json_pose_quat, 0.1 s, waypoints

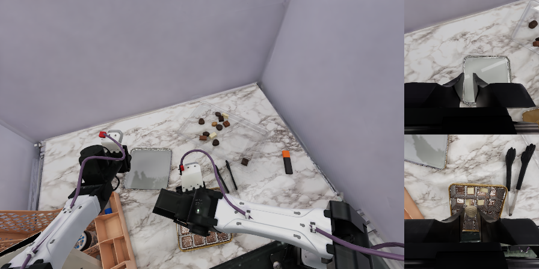R 252 -25 113, 49 -5 -87, -11 -99 -1, 31. L 516 169 96, 80 -29 -53, -35 -94 0, 26. Camera 125 -10 756, 50 -17 -85, -34 -94 -1
{"right": {"position": [0.252, -0.025, 0.113], "rotation": [0.009, 0.965, -0.056, 0.255], "gripper": 0.031}, "left": {"position": [0.516, 0.169, 0.096], "rotation": [0.084, 0.860, -0.155, 0.478], "gripper": 0.026}}

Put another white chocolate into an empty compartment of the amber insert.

{"right": {"position": [0.221, -0.022, 0.112], "rotation": [0.025, 0.960, -0.077, 0.267], "gripper": 0.000}, "left": {"position": [0.515, 0.168, 0.097], "rotation": [0.085, 0.862, -0.156, 0.475]}}
